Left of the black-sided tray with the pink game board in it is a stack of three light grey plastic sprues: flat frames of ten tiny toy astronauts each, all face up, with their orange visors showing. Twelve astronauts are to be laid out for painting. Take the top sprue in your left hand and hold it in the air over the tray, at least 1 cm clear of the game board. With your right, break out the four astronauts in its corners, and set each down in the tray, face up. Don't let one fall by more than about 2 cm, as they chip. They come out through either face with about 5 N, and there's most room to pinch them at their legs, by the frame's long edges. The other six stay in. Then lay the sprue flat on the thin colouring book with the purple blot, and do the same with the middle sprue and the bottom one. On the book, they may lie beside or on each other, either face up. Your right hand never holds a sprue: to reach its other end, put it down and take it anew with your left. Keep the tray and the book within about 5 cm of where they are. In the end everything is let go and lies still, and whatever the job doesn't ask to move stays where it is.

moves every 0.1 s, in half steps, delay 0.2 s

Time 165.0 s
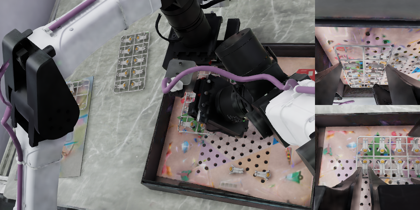C555 R451665325418555518524504597011 L453670349505600493597493476076

R532448478505502503490 L496500509
R551456463507502504490 L493502512505502503490
R561480448509502504490 L493502514505502503490
R562500442507504504490 L483502523508504506490
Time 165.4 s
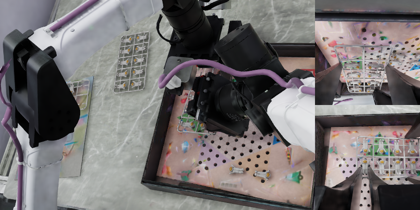C555 R454662322419555519524503597011 L455670346507599490597491478076

R547524447503504503490 L465506535513506511490
R522534466507504504490 L473506523506502507490
R501526498514502507490 L490504502
R493516514518502508490 L505502486
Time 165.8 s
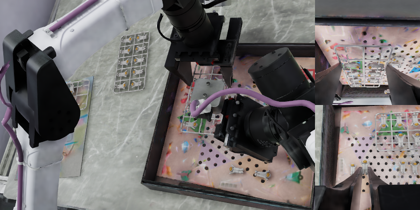C555 R463668310419556519526505596011 L452670352504600497597496476076

R492510525514504505490 L508502484493502498490
R493508522509504504490 L506502484493500498490
R495504520507504502490 L506502484493500498490
R496504517504504501490 L505502486494500499490
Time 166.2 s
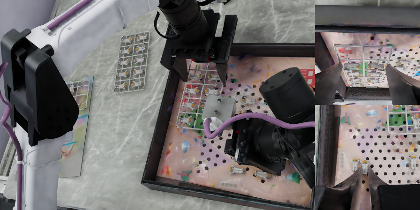C555 R463673310419554520526503597011 L452670352504600497597496476076

R497502513 L503502487
R499500513 L502502489
R498494515504504501490 L502502491
R498494515506504501490 L501502494
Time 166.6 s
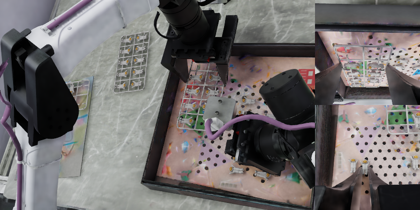C555 R463674310419555520526504596011 L452670351505600496597494476076

R498494515504504501490 L499502496
R499494515504504501490
R499494513
R499494513
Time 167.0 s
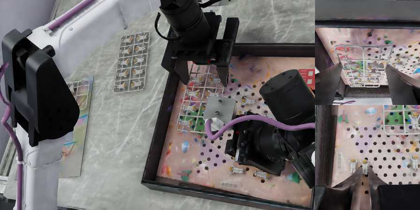C555 R463674310419554520526504596011 L452670350504600494597495475076

R498494511
R500496508
R499496506
R499496504
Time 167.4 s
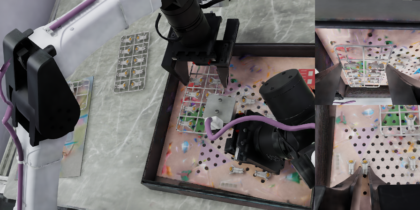C555 R463674311419554522528503596011 L452670350504600494597495475076

R499496502
R497496503
R499496502
R499496502
R499496502
R499496502
R499496502
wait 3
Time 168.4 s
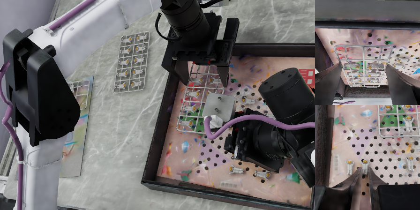C555 R463673312419554522528502596011 L452670350504600494597495476076

hold
R500500498500500500514
R500500498500500500508
R500500498500500500507
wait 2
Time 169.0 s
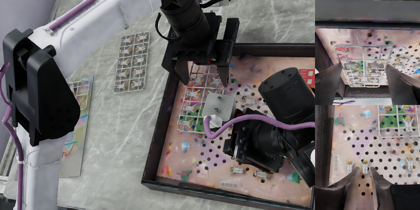C555 R463673312419554522528502596020 L452670350504600494597495476076

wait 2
R500492502502500501500
R499484502505500503500
R497474505509500504500
R496462507512500505500
R498448507509498504500
R499438504507498502500
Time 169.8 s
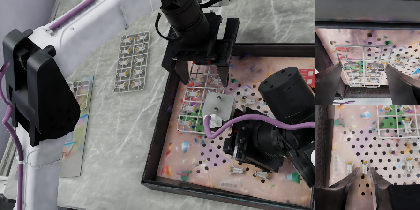C555 R463670313418552524528500596020 L452670350504600494597495476076

R481440523
R464446540
R442472556493496498500
R427502557488496495500
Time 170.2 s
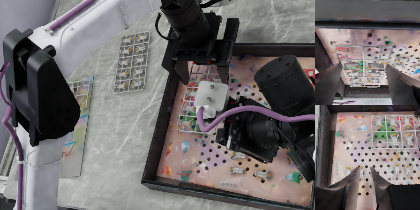C555 R460660317417548527528495596020 L452670350504600494597495476076

R424526541484498494500
R425532529486498493500
R432524517488500495500
R434516518493500496500
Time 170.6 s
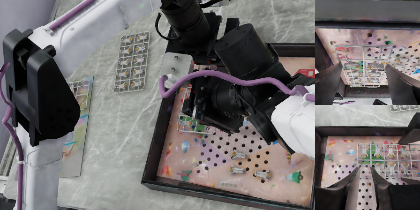C555 R448659326416549523525497597020 L452670350504600494597495476076

R448518513493502496500
R459524510493502496500
R476530504492502494500
R490530500492502494500
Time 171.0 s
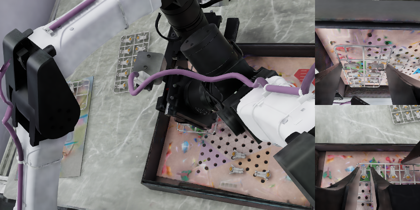C555 R438660329416550522524498597020 L452670350504600494597495476076

R498526499495502495500
R499520496495502495500
R497518497
R497516497
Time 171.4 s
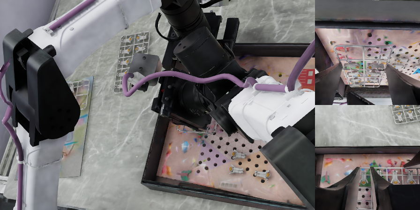C555 R437662330417551522525499597020 L452670350504600494597495476076

R497516495
R497516495
R497514495
R497514497
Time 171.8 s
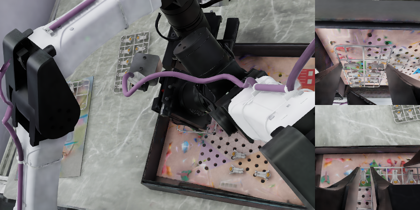C555 R437663330417552522526500597020 L452670350504600494597495476076

R500508498
hold
hold
hold
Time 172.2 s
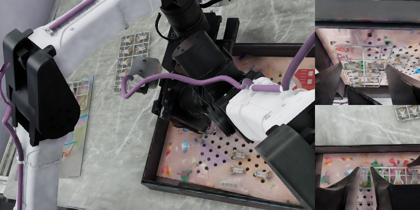C555 R437665329418553521525501597020 L452670350504600494597495476076

hold
R502502500
R503506497
R503512497498500500500
R503518497
R503520495498500499500
R503522497
R503516497
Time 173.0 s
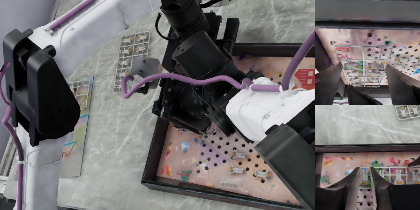C555 R437666329418554521526502597020 L452670350504600494597495476076

R503512497
R503508497
R503508497
R503508497
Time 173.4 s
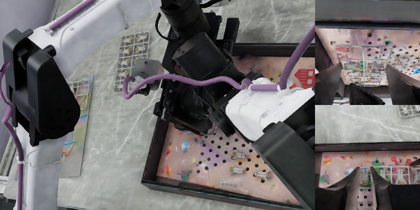C555 R437666329418554520526502597020 L452670350504600494597495476076

R503508497
R503508497
R503508497
R503508497
R503506497
R503506497
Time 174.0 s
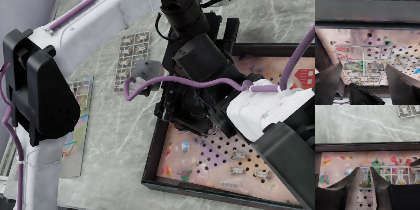C555 R437667329418553521526501597020 L452670350504600494597495476076

R501506498
R501504498
R501504498
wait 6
R502502500498500499481
R502502500498498499481
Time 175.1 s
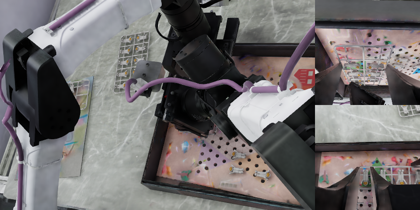C555 R437667329418553521526501597019 L452670350504600494597495476076

R501502498498498499489
R500498498498498500490
R500498498498498500490
R500488498
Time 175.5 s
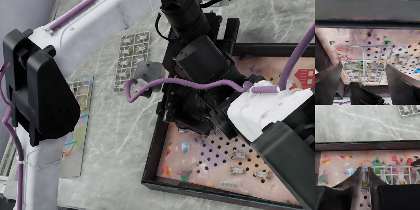C555 R437668329419554521526502597011 L452670350504600494597494476076

R500480498500498502490
R497468497
R497456497500498500490
R497444497
R500434498
R511434495
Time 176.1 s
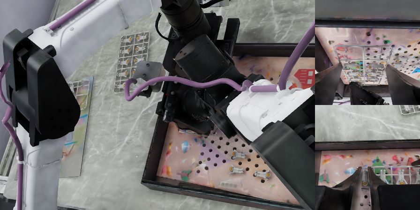C555 R437667329419556520526503597011 L453670350505600494597494476076

R522434490 L499500504
R552442475506498507490 L496502507
R579448462508500506490 L494502510
R613460448508500508490 L490504511505502503490
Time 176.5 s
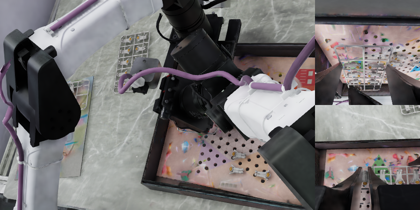C555 R439663327420557519525504597011 L454670348506600492597492477076

R634468440508502506490 L474506521508506508490
R626482444510502506490 L470506520506504509490
R601490450514498507490 L488504501
R564512458516494506490 L504496484
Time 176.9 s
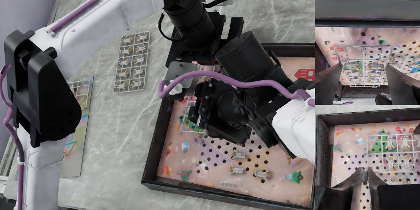C555 R459662318420556522529505595011 L452670351504600497597496475076

R544530462516494506490 L510490481495500495490
R520534481518494506490 L508470484496500493490
R506524501520496507490 L504454484496502493490
R495506520521496509490 L478436487496512493490
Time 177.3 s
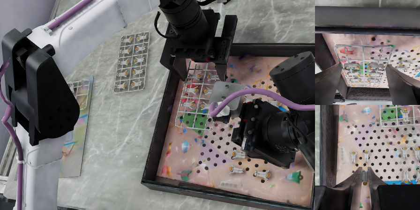C555 R470670307420557520529507596011 L451670352503600497597497474076

R494504524516498508490 L457418492496524493490
R495502520514498505490 L414414501498544492490
R498498517512498505490 L372422507499560494490
R498494515512498505490 L333448508498578499490
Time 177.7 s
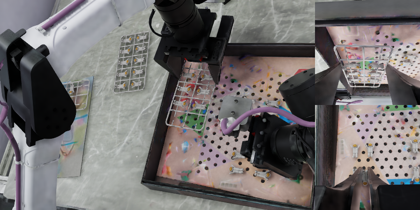C555 R470674308420556520528506596011 L446665353502600497594497465076

R498494515511498503490 L320468515498592499490
R497492513511498503490 L319482526500602498490
R497490513511498503490 L322488531501608498490
R497490513511498503490 L324498537505612497490
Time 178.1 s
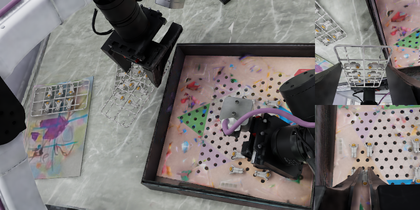C555 R470674308420556520528506596011 L412659355498600493572497431076

R497490513511498503490 L326506537505612497490
R497490513511498503490 L345524538505606495490
R499490513509498504490 L364542540507598494490
R498492509507500504490 L400554537507584494490
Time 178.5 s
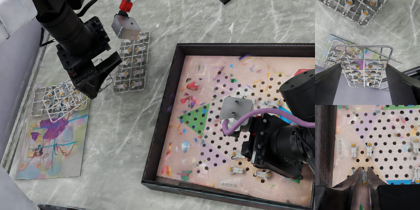C555 R469674309419556520527504596011 L382662358494600493535496406076

R499494506 L428556532507572494490
L466544531509552494490
L490538527509534494490
L509532518504520493490
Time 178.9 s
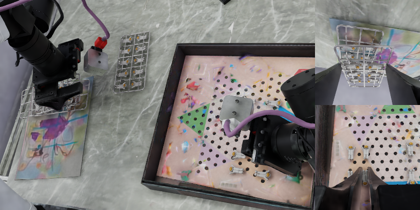C555 R469673310419554522527502596011 L368670360492600494507494400076

L513532509500510492490
L513528501496504493490
L513530495492500494490
L512528491492498494490
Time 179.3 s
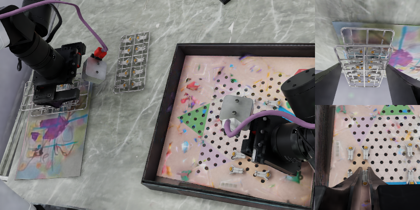C555 R469673310418554522527501596011 L367672363492600499497498400076

L512524489492498494490
L512520491494498493490
L514518490494498493490
L514518488494498493490
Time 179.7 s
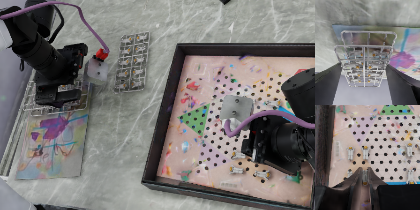C555 R469673310418554522527501596011 L367673364492600498497498400076

L514518488492498494490
L512516489494498493490
L510512491494498493490
L509506494497498495490
L508500498
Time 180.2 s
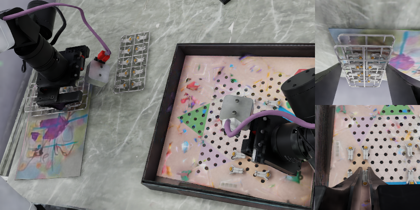C555 R469673310418554522527502596011 L368675362493600495497495400076

L506500499
hold
hold
hold
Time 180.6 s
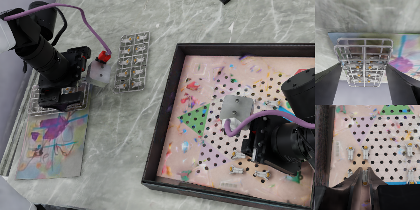C555 R469673310418554522527502596011 L368676362494600495497495400076

hold
hold
L499496502
L499496502
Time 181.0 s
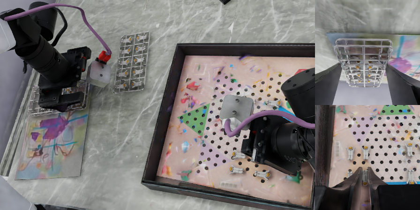C555 R469673310418554522527502596011 L368676362494600494498494400076

L499496504
L499496504
L499496504
R502500500500500500514 L499496504502500500514
R502500500500500500508 L499496504502500500512
R500500500500500500507 L499498504502500500511
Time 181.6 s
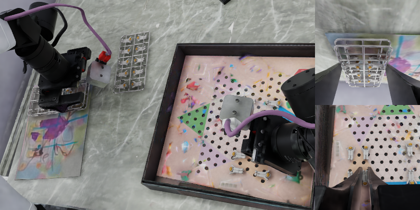C555 R469673310418554522527502596016 L368676362494600494498494400081

hold
hold
hold
hold
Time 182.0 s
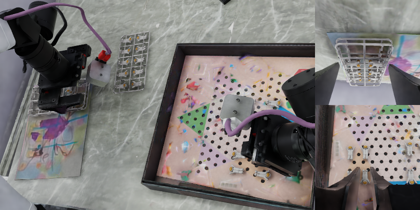C555 R469673310418553522527502596019 L368676362494600494498494400087

R498492500502500501500 L500492502504500499500
R497484503506500501500 L501484504506500501500
R497472505509500502500 L501472506508500500500
R496462507514500505500 L502462508512500499500
R496454507511500503500 L505442511512486499500
R497454505509500502500 L512424514510474500500
R499458502 L544432530508440498500
R497458505 L576452539503412495500
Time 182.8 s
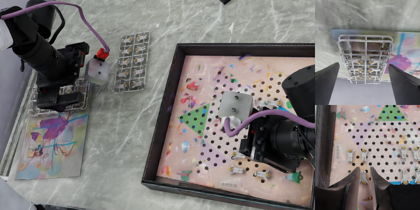C555 R469668310418551524527498596019 L369669365495600498505499400087

R496462509 L605482542496390493500
R495466512 L614512536489378490500
R495474512 L612520528487368489500
R494478510 L612510528489364490500
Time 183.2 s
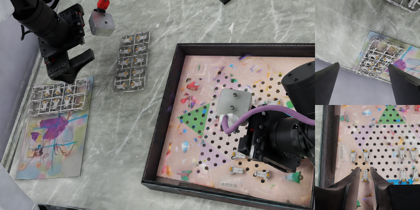C555 R469665310418552524527499596019 L382664376498600502541502409087

R495478512 L609500531493366489500
R493478514507500502500 L608500529496372491500
R493476514507500502500 L588518515494384491500
R493476514507500502500 L572536507492396494500
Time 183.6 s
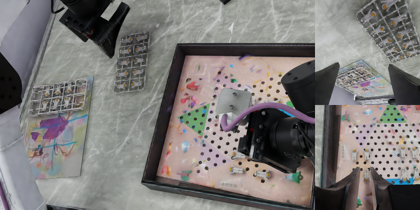C555 R470665309418552523527500596019 L400665386504600503589498454087

R493478514507500502500 L544550495491424496500
R496486509 L526554496494448499500
R499496502 L516542498498470500500
L512538499498484500500
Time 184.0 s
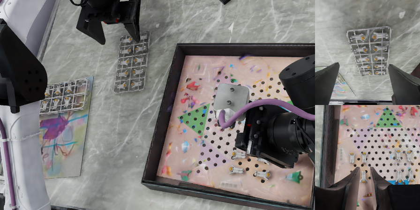C555 R469662311417551525527497596019 L406671386505600501599495488087

L510532500498492500500
L508528500
L508524498
L508522498
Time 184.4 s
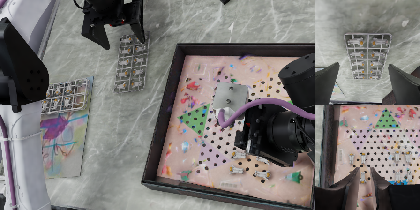C555 R469662311417551525527497596019 L406673386505600501600495493087

L505520497
L505520497
L505518497
L505514497
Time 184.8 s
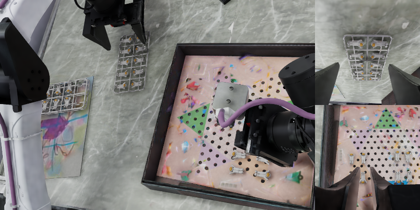C555 R469662311417551525527497596019 L406674387505600501600495494087

L504506499
hold
hold
hold
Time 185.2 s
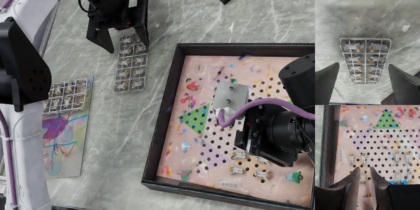C555 R469662311417551525527497596019 L407676386505600500600495493087

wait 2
L501502498498502500500
L503506495496502499500
L501512496
L501516496
L501514498496502501500
L501514498
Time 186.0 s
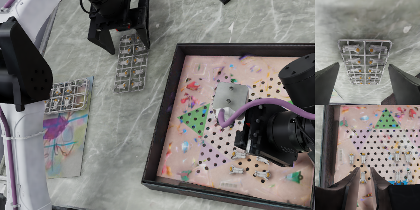C555 R469662311417551525527497596019 L407677386505600499600495494087

L501512498
L502506500
hold
hold
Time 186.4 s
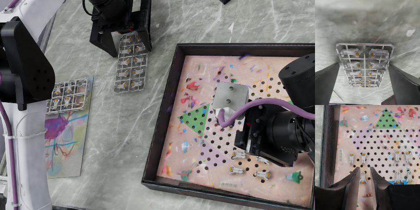C555 R469662311417551525527497596019 L407679385504600497600496494087

hold
L502498501500502500460
L500498502500502500460
L500498502500502500460
L500498502500502500460
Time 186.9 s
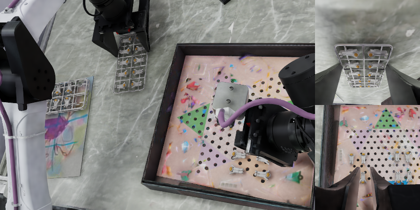C555 R469662311417550525527497596019 L407679385504600497600496493076

L500498502502502500460
L501486504
L501476504506502499490
L504446501507502496490
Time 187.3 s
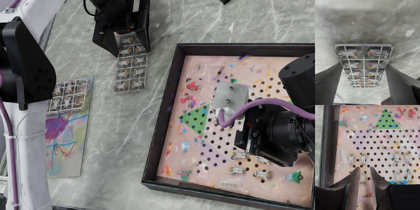C555 R469662311417550525527497596019 L407679385504600497600495493076

L507418496505502497490
L538386470507506496490
L567362446507508496490
L610380401501512498490
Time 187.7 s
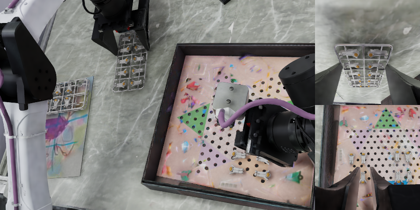C555 R469662311417551525527497596019 L409674386505600499600495492076

L636392374500512500490
L647428361500510500490
L645460359498508500490
R486496518500498500500 L622494377498502500490
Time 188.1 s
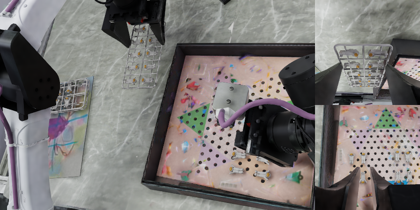C555 R469662311417551525527497596019 L430662371505600499598495480076

R470492536498496500500 L608512402501498498490
R449488560 L571518437505494495490
R429478579500494500500 L547514466506490492490
R422482569500494500500 L523506492508490492490
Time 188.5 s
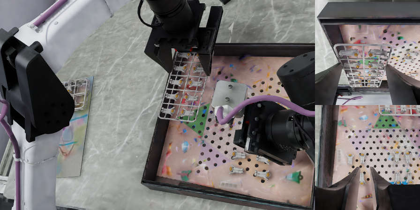C555 R467663315418551524527498596019 L449666351502600494596497472076

R423490556498494500500 L510500506509490494490
R436504532 L500496508507490494490
R444508522 L494496508503492497490
R463508515 L493494506502492500490
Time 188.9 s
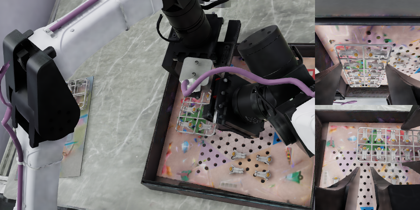C555 R456662324417551521524498597019 L453671349503600495596496473076

R475502514500500500500 L491492506502492500490
R483498516 L493492506502492500490
R487494515502500500500 L491492506502494500490
R487492515 L491492506502494500490
